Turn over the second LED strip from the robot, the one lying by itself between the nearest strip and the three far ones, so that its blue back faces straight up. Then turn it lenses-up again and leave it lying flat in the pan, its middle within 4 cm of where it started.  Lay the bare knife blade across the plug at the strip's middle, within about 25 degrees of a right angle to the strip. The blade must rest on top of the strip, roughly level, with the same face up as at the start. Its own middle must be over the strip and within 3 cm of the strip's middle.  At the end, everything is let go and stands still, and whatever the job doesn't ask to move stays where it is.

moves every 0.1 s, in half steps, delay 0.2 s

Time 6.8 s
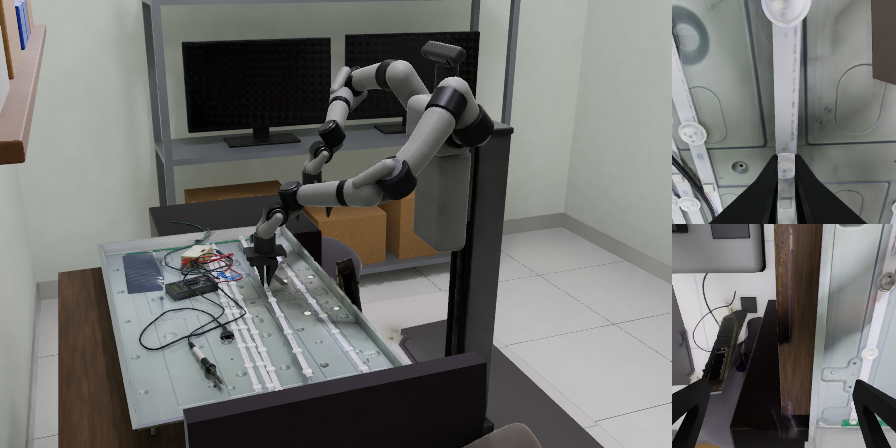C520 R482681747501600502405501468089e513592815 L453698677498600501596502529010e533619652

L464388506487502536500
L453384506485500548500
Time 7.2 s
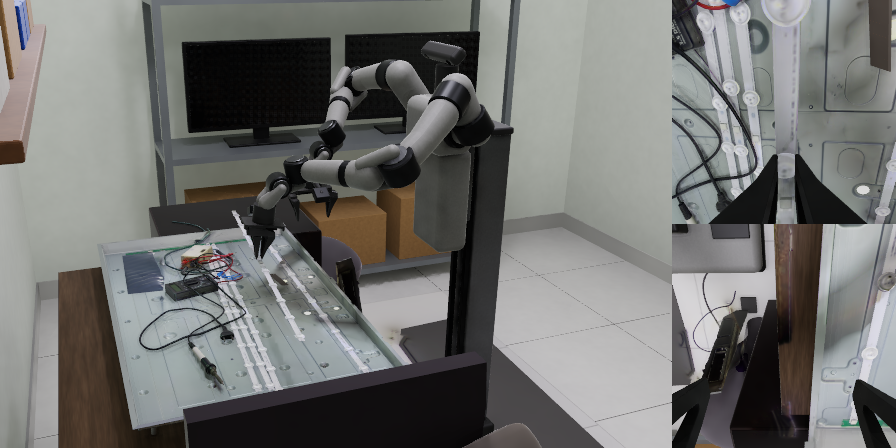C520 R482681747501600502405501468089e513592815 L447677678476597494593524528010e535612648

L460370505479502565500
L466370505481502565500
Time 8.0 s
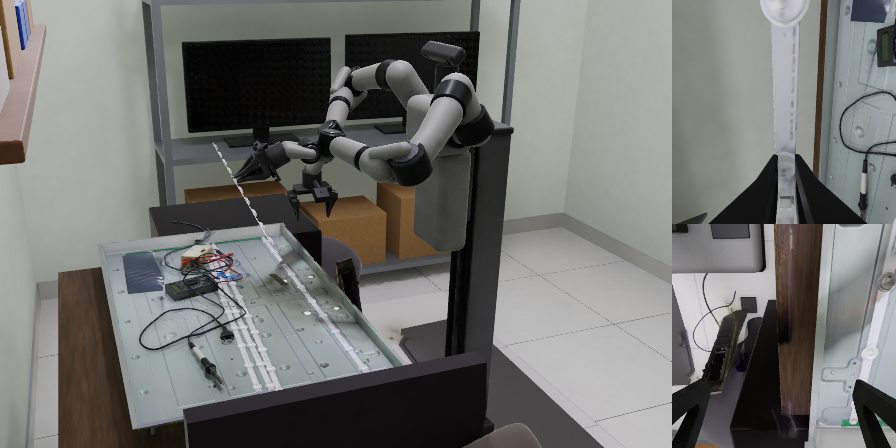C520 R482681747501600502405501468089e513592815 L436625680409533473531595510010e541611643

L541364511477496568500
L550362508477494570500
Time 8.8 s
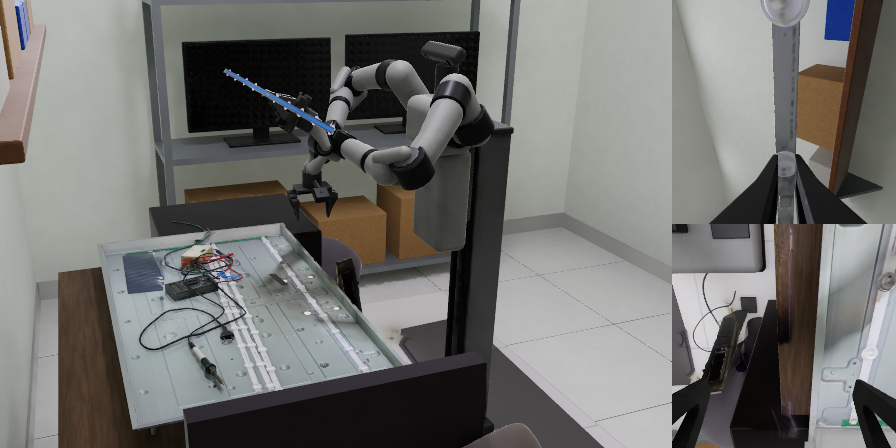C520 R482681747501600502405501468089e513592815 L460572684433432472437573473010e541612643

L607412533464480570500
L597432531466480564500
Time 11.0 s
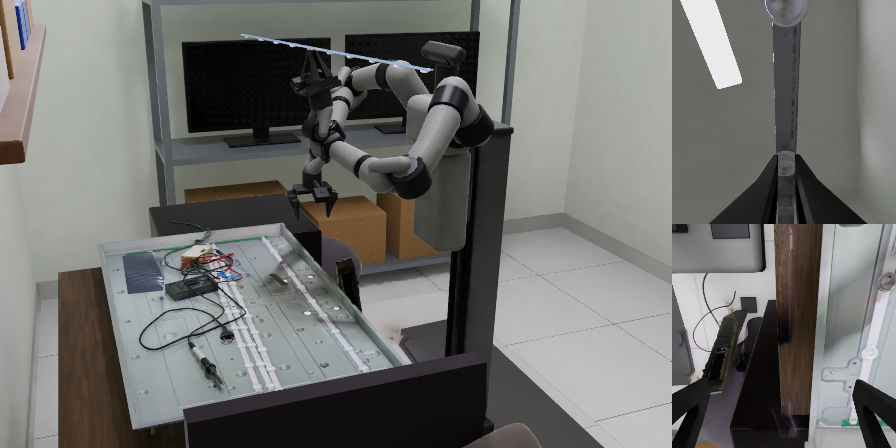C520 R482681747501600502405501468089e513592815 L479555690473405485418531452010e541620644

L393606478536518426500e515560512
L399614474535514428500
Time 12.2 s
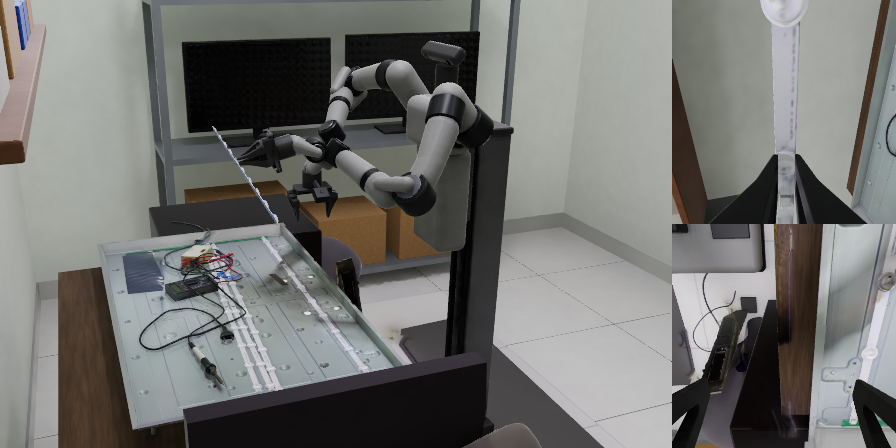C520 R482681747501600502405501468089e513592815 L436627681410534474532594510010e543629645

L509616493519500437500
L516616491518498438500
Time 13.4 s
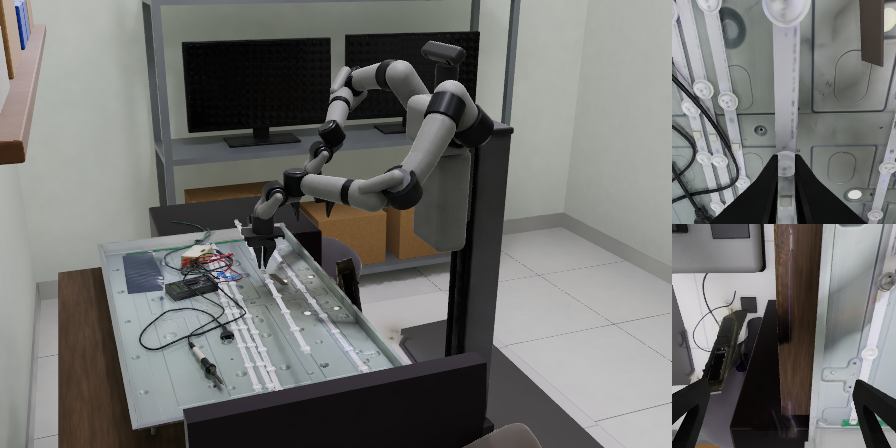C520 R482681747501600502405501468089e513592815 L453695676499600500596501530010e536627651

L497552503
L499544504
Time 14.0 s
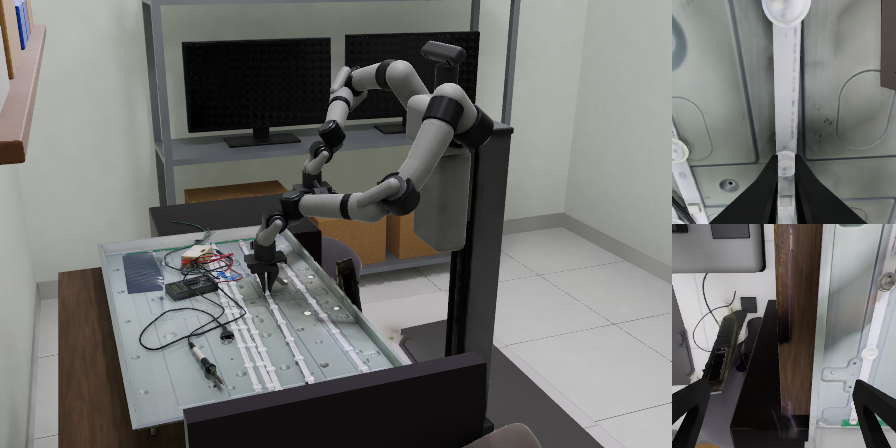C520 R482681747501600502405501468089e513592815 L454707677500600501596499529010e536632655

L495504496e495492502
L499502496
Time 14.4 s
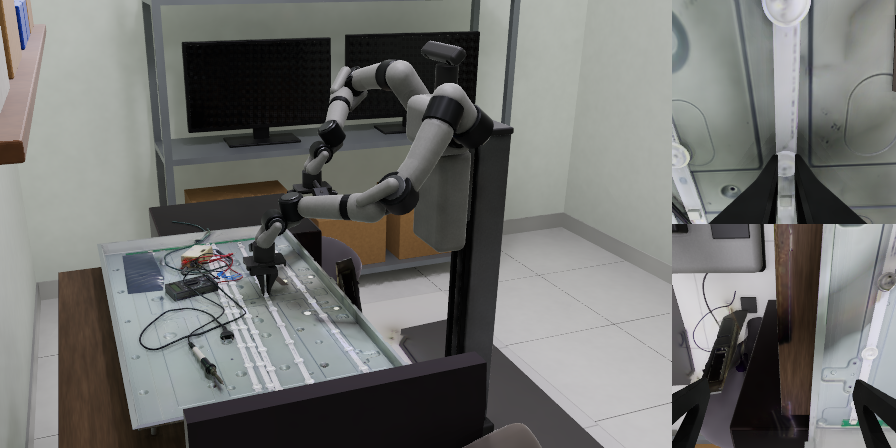C520 R482681747501600502405501468089e513592815 L453708676500600501595500530010e535632655

hold
L499500497498502499535
L501500498498502499535
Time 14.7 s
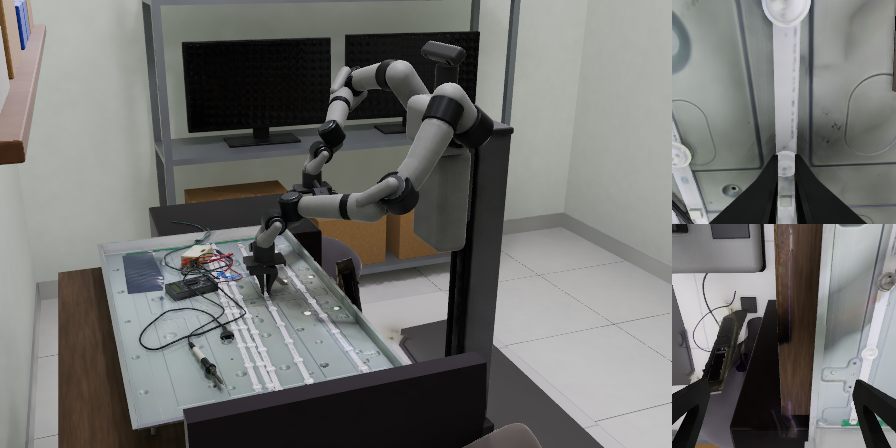C520 R482681747501600502405501468089e513592815 L453708676500600501595500530010e535632655

L500500500500500500524
L501500503500500500505
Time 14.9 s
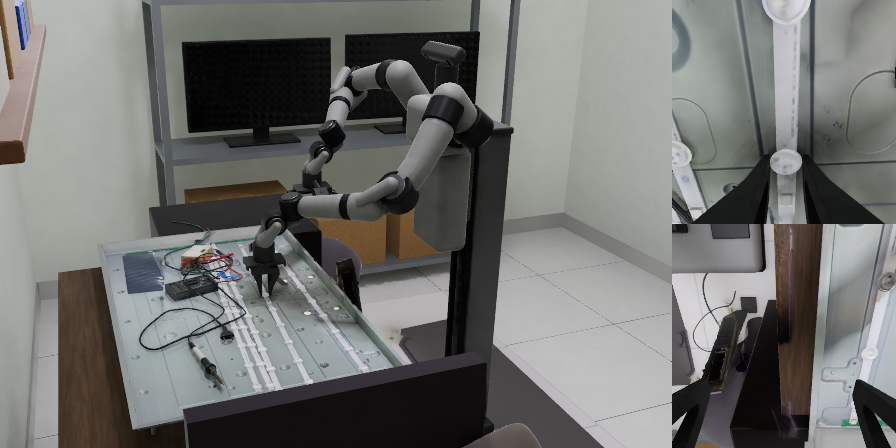C520 R482681747501600502405501468089e513592815 L453708676500600500596500529039e535631655

hold
hold
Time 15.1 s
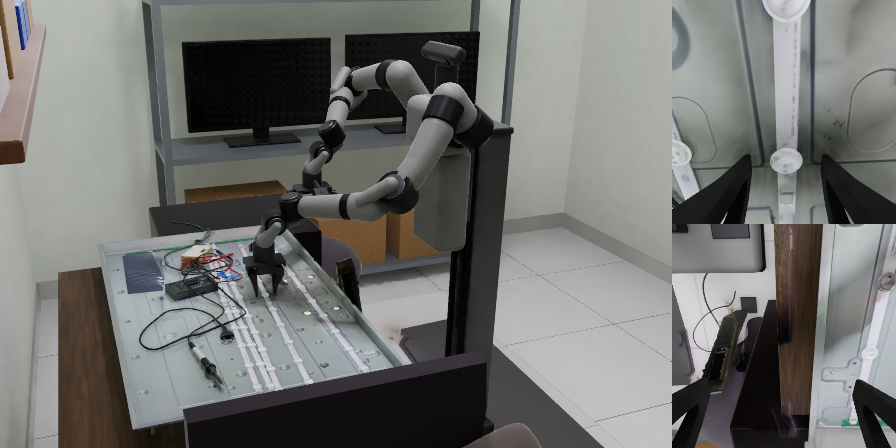C520 R482681747501600502405501468089e513592815 L453708676500600500596500529044e535631655

hold
L500484500
L500468500
L505454521500496500500
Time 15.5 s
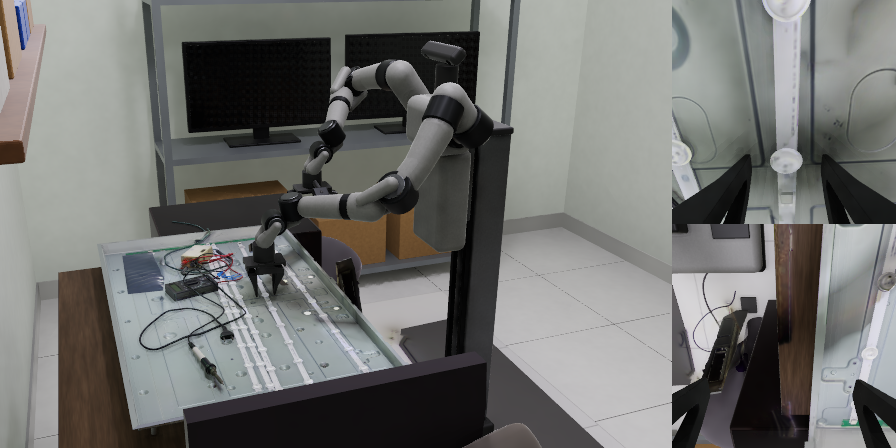C520 R482681747501600502405501468089e513592815 L453708676500600500596500529044e535631655

L515454535500488500500
L528470570501484498500
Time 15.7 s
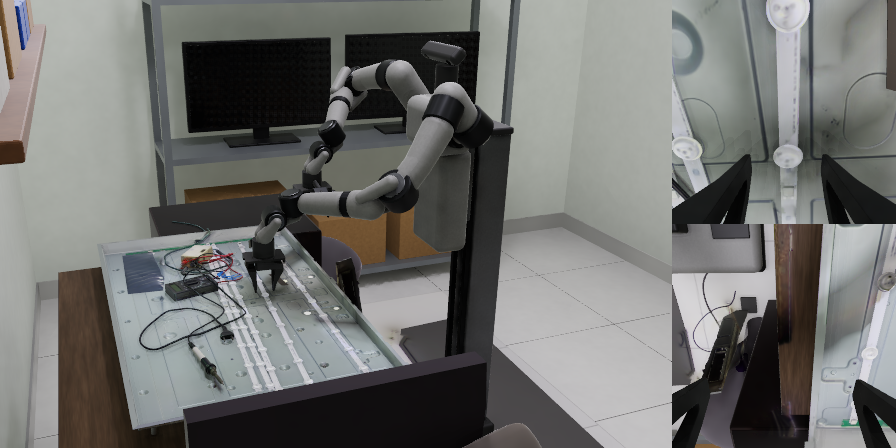C520 R482681747501600502405501468089e513592815 L452703677498600499595502531044e535630655

L534480587501480498500
L533492597503480499500
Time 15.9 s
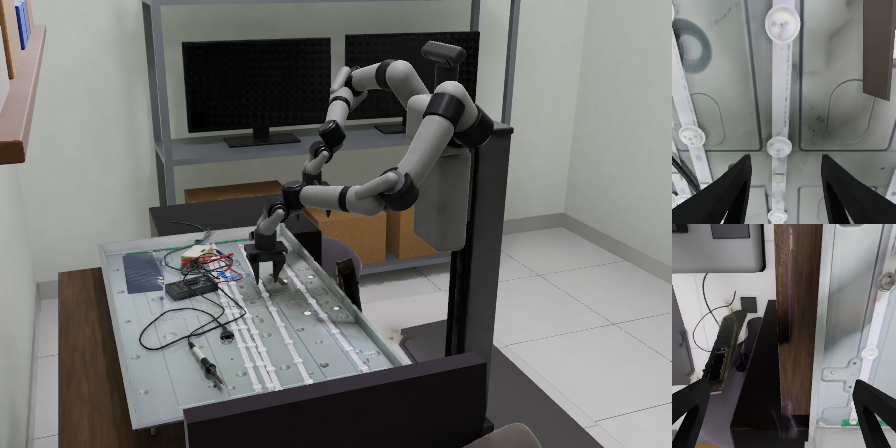C520 R482681747501600502405501468089e513592815 L455700682498600499593502537044e534629655

L528500598504482499500
L520504569502486501500e483506534
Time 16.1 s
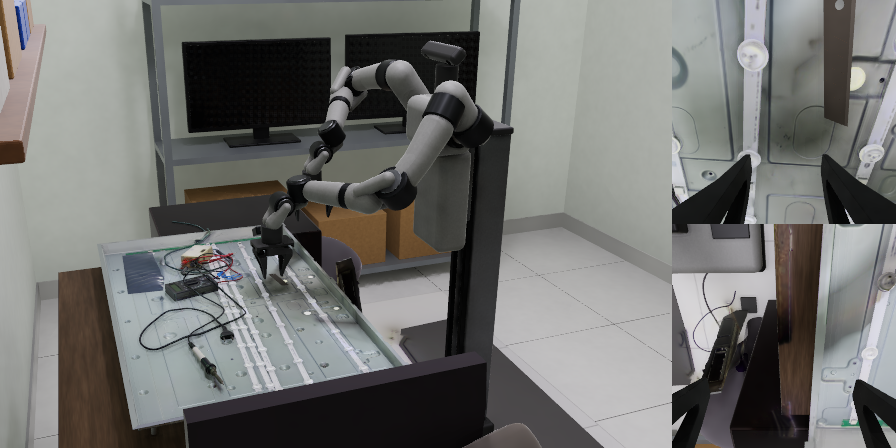C520 R482681747501600502405501468089e513592815 L458699691499600499590502544044e533630658

L516508549501492498500e489504524
L505500521
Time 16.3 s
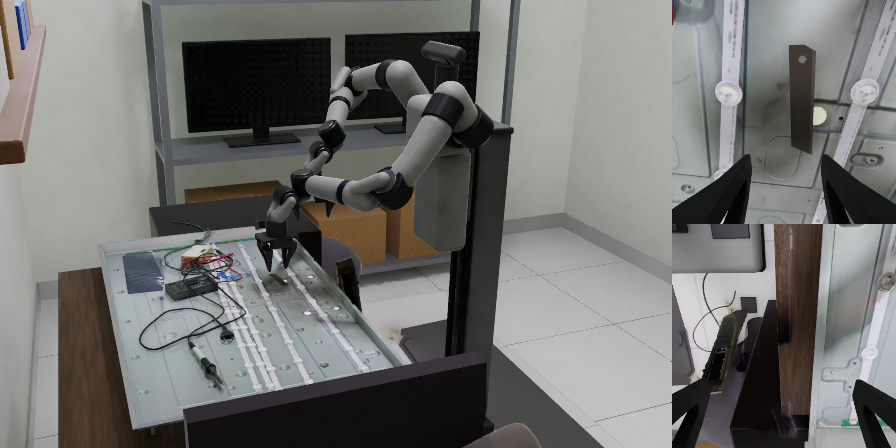C520 R482681747501600502405501468089e513592815 L461699699499600500588501548044e531631662

hold
hold
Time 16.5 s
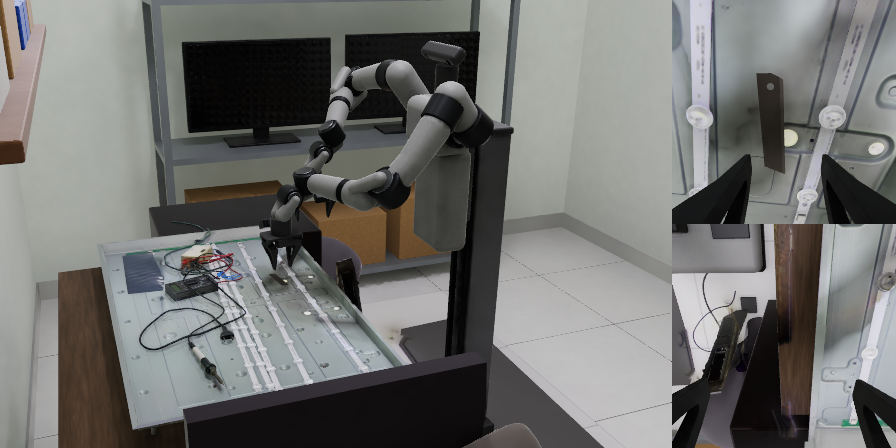C520 R482681747501600502405501468089e513592815 L462700702499600500587500549044e530631663

hold
L496508494500498500489
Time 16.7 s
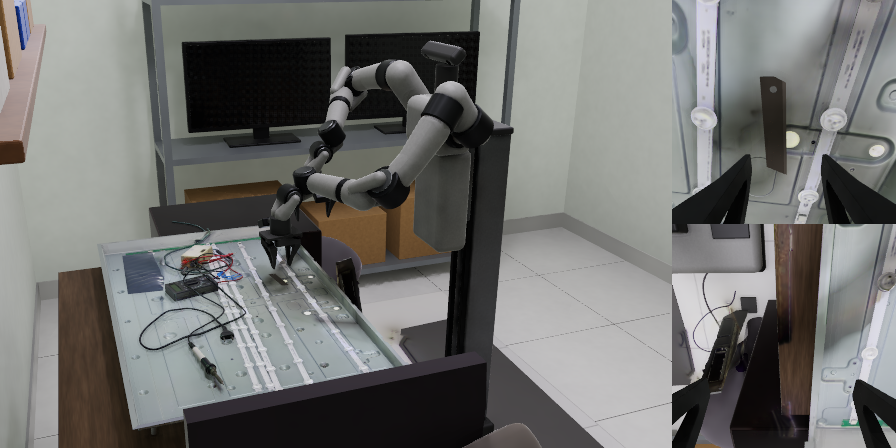C520 R482681747501600502405501468089e513592815 L462699702499600500587501549044e530631664

L494516494500498500489
L495528492500498500494
L492532497
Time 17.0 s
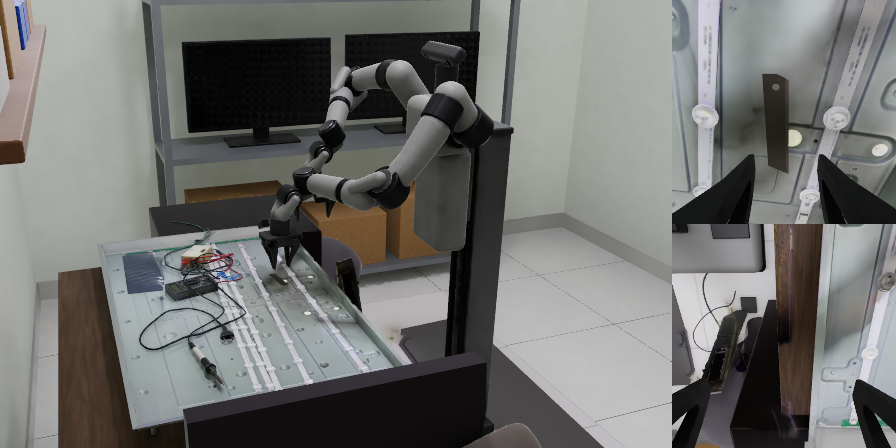C520 R482681747501600502405501468089e513592815 L462701701500600499586501550032e530632664

L492528497
L496522501
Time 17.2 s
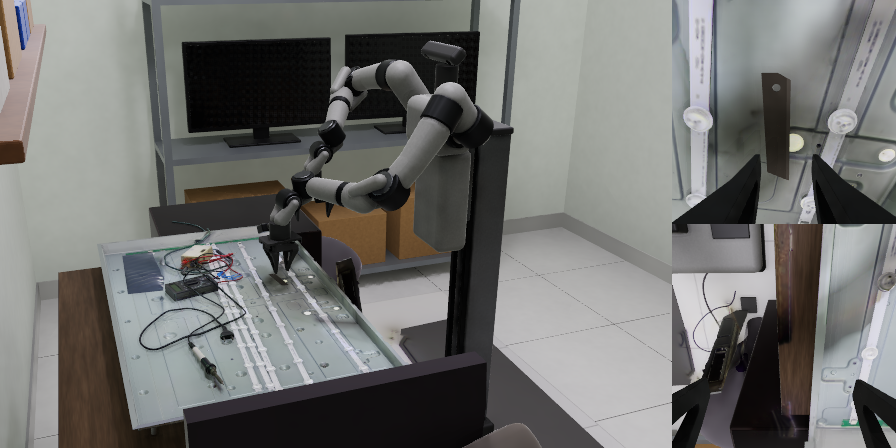C520 R482681747501600502405501468089e513592815 L461704700500600499586500550032e531633665

L495512502
L495508502
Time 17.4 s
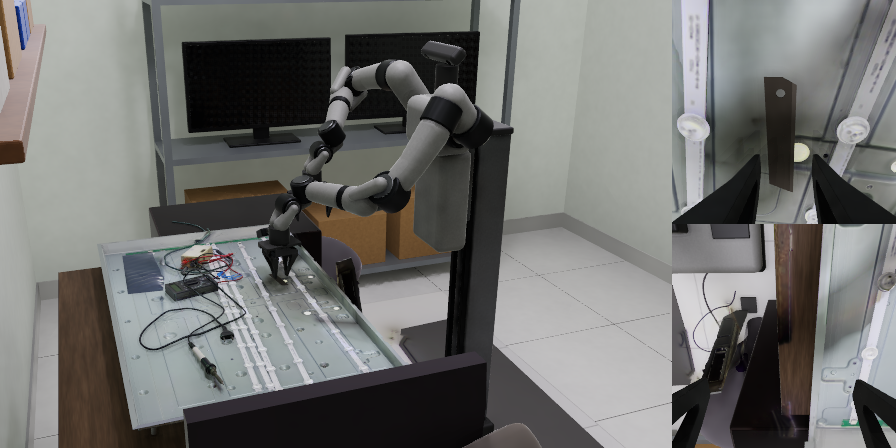C520 R482681747501600502405501468089e513592815 L461706700500600499586500551032e531634665

L495508502
L496510501
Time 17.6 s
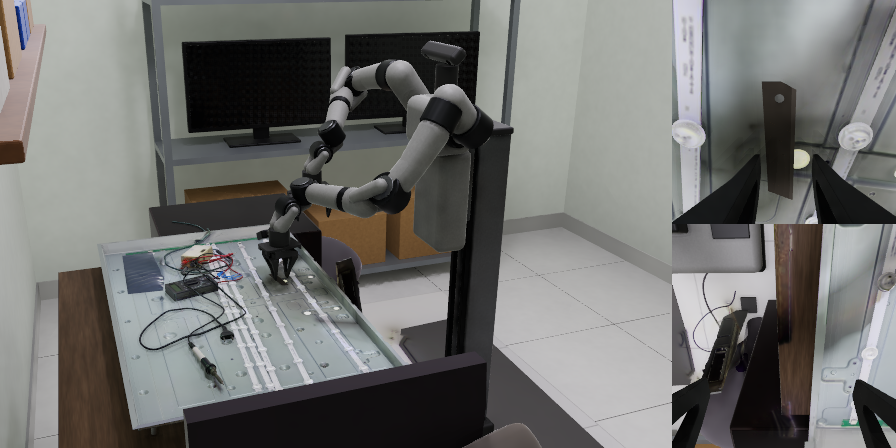C520 R482681747501600502405501468089e513592815 L461708700500600500586500550032e531635666

L496510501
L496508501
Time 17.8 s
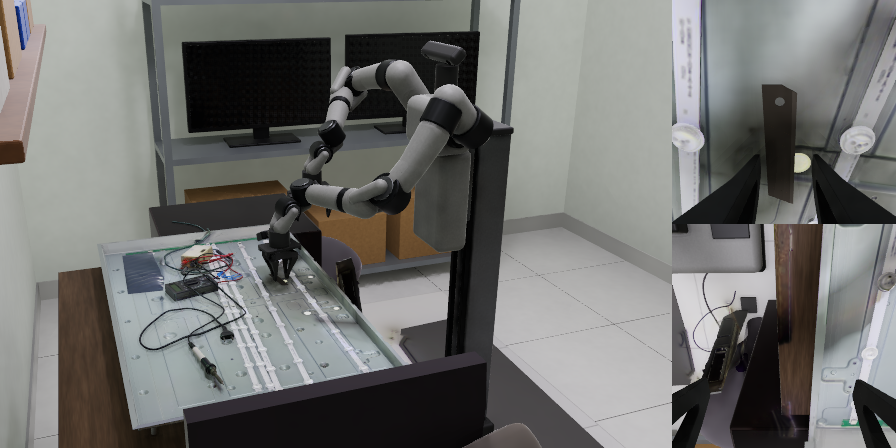C520 R482681747501600502405501468089e513592815 L461709700500600500586500550032e531636666

L497506501
L498506499
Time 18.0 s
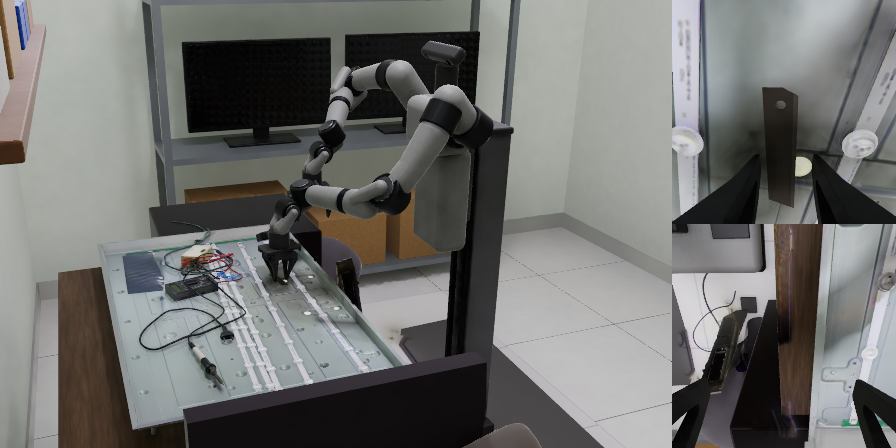C520 R482681747501600502405501468089e513592815 L461709700500600500586500551033e531636666

L500506500
L500506500
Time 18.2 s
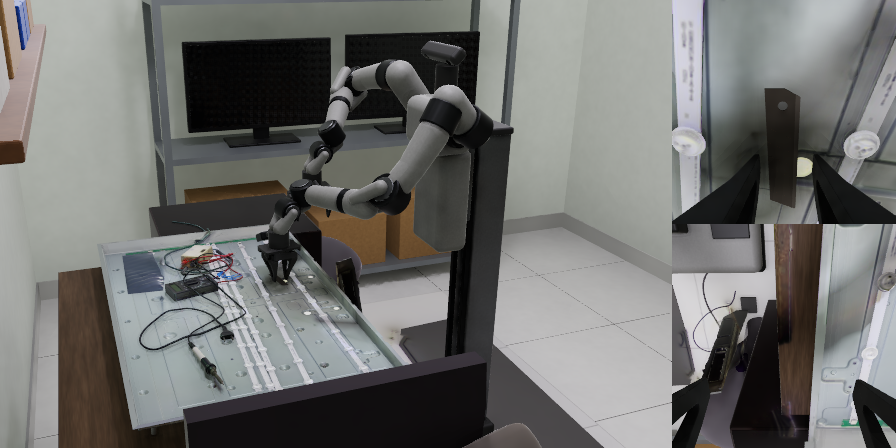C520 R482681747501600502405501468089e513592815 L461709700500600500586500551033e531636666

L500506500
L500506500
L500506500
L500506500
L500506500
L500506500
L500506500
L500506500
L500506500
L500506500500500500495
L500504500500500500495
L503500499500500500495
L502498501502500501495
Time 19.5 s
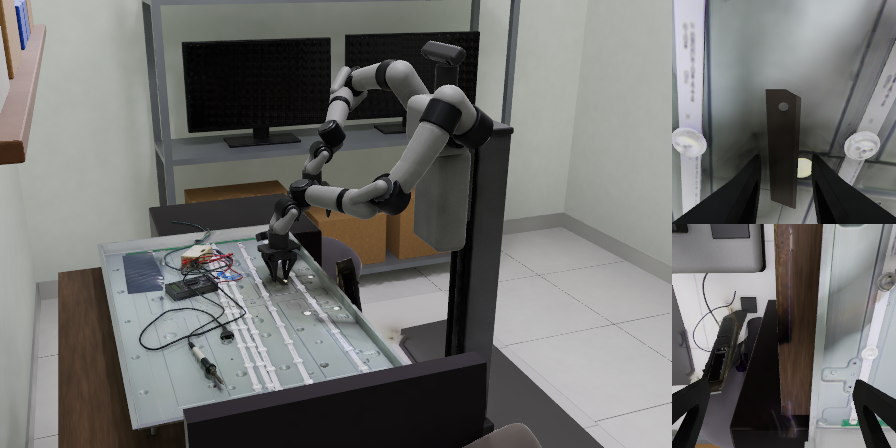C520 R482681747501600502405501468089e513592815 L461709700500600500586500551028e531636666

L502498501502500501495
L502500501500500500495
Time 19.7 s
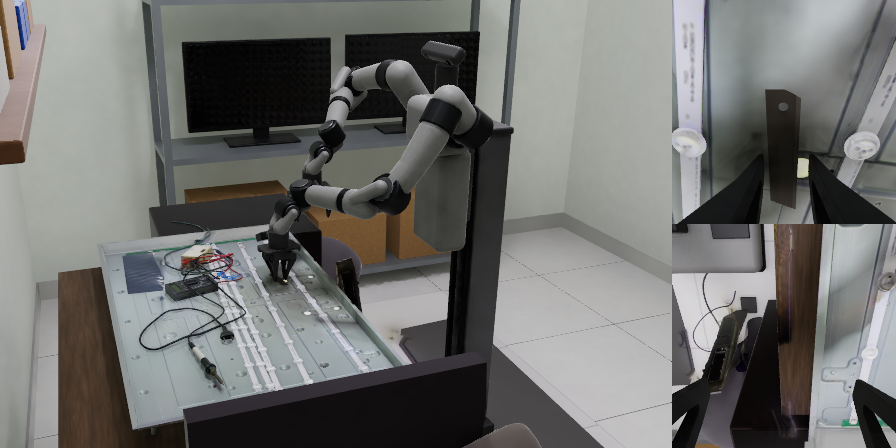C520 R482681747501600502405501468089e513592815 L461709700500600500586500551025e531636666

L501500498500500500495
L500498500500500500495
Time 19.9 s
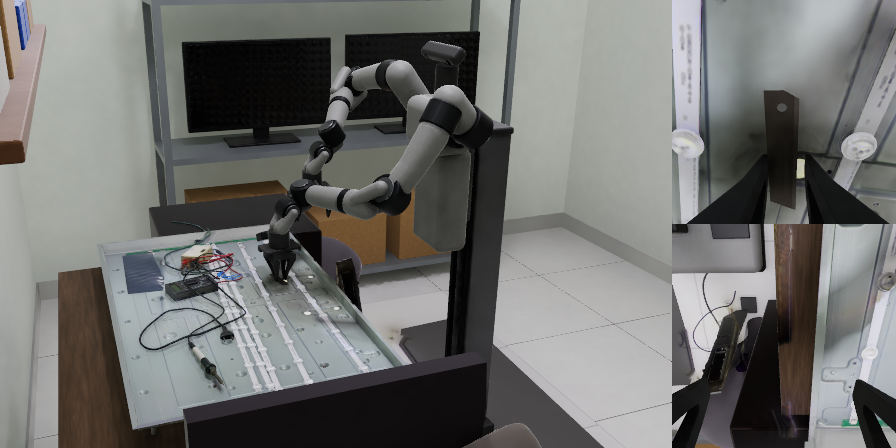C520 R482681747501600502405501468089e513592815 L461709701500600500586500550021e531636666

L499498497500500500495
L499500497499500502495
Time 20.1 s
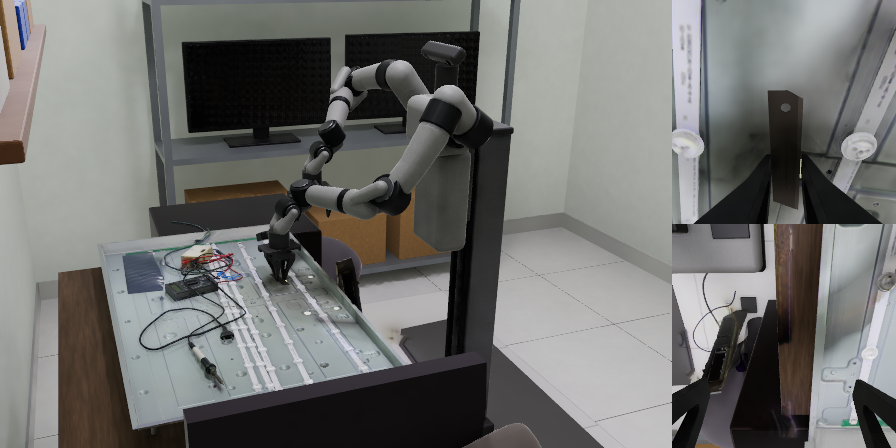C520 R482681747501600502405501468089e513592815 L461709701500600500586500550018e531636666

L501500498500500500495
L500500500500500500495
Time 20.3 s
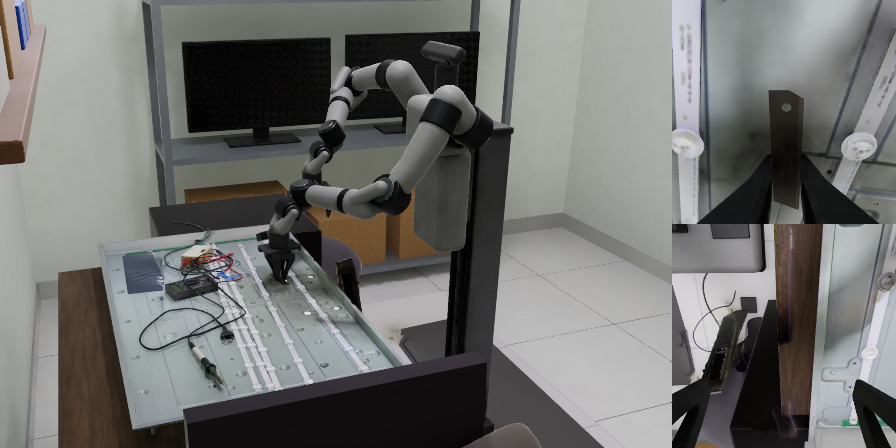C520 R482681747501600502405501468089e513592815 L461709700499600500586500550017e532636666

L500500500500500500509
hold
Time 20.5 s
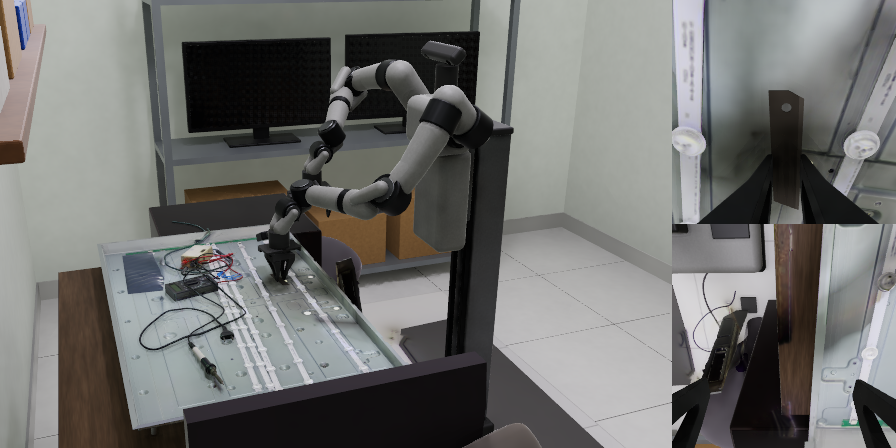C520 R482681747501600502405501468089e513592815 L461709700499600500586501550017e532636666

L499488502
L500478500
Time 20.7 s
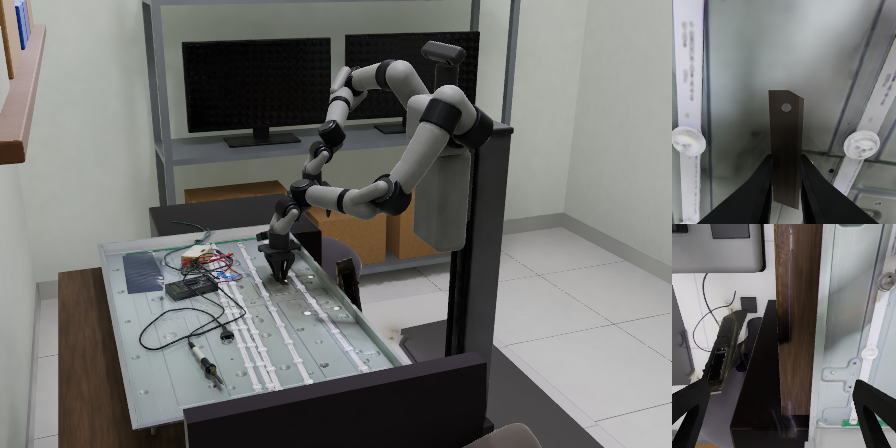C520 R482681747501600502405501468089e513592815 L461709700499600500586501550017e532636666

L499464497500502500500
L501456496501506498500
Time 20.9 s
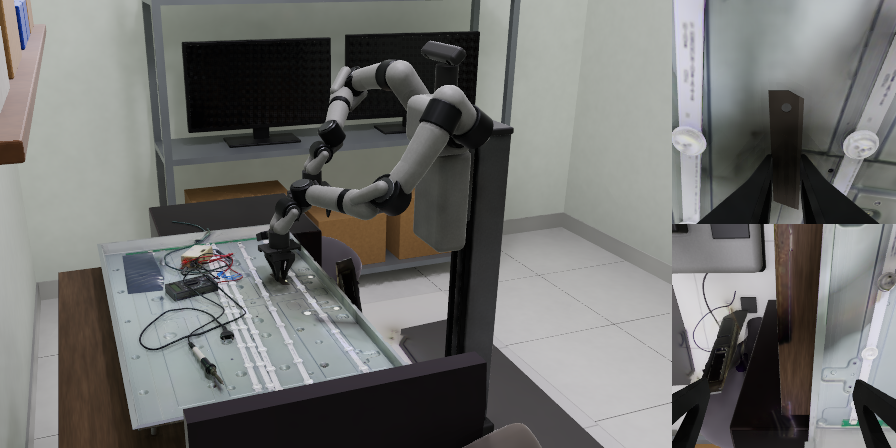C520 R482681747501600502405501468089e513592815 L460707700498600500586502551017e531635665

L500468483501528498500
L498480470500550500500
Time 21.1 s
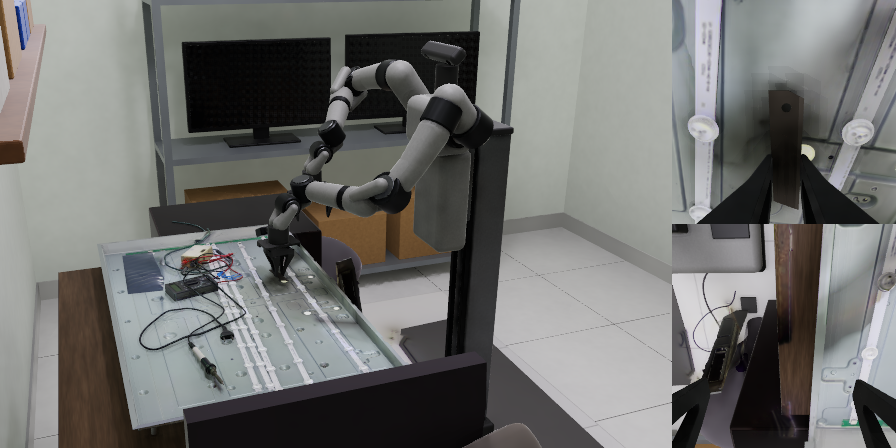C520 R482681747501600502405501468089e513592815 L460703700498600500587501549017e531633663

L502492454499558497500
L503492452497556497500
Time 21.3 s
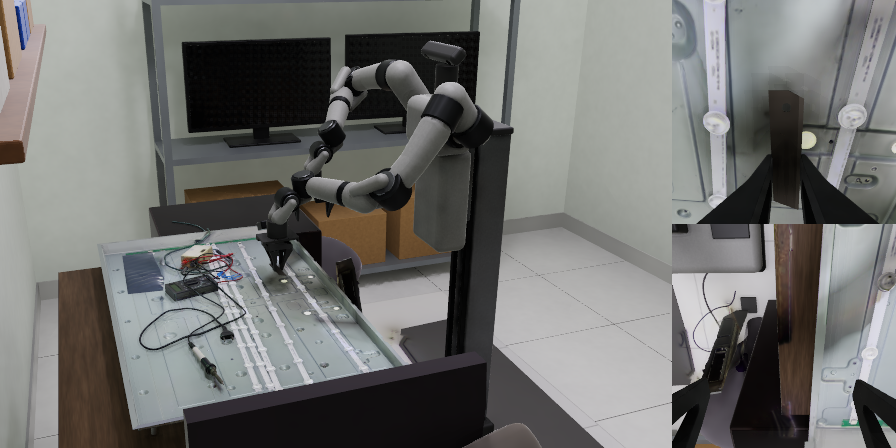C520 R482681747501600502405501468089e513592815 L459700698497600501594502533017e533630659

L499488455499556497500
L496486458501556498500
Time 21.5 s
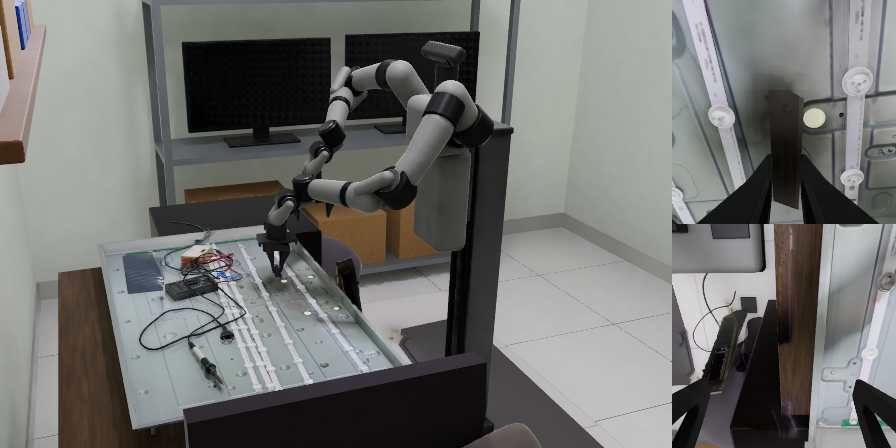C520 R482681747501600502405501468089e513592815 L459700694498600500599502513017e535627654

L497488456499556497500
L494486453498556499500e507458475
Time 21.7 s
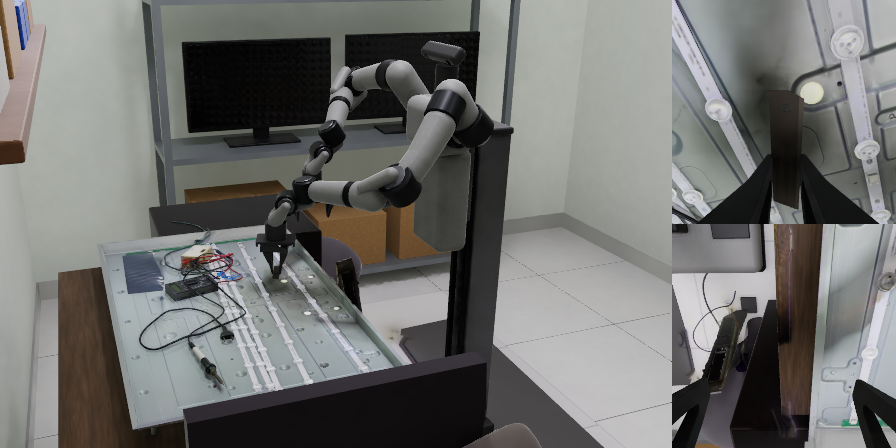C520 R482681747501600502405501468089e513592815 L459699691499600501600501491017e537625651

L494492451498556499500e504462482
L492494450499554502500
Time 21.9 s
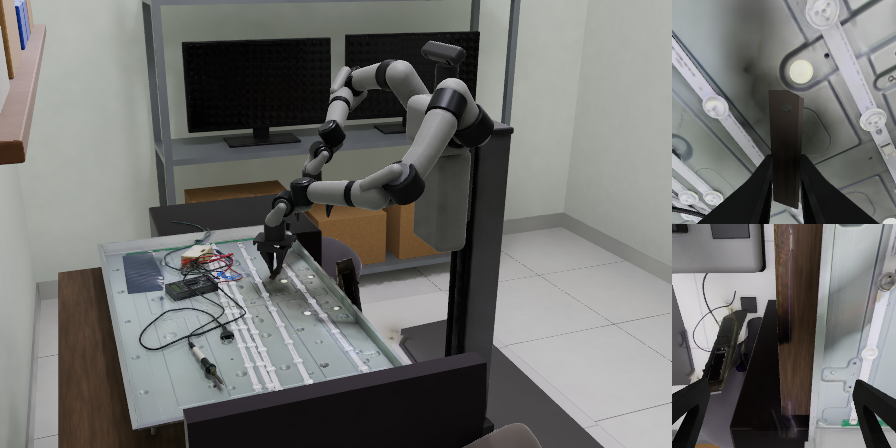C520 R482681747501600502405501468089e513592815 L459698687500600501595500470017e537621648

L492500457499556502500
L489500455499556502500
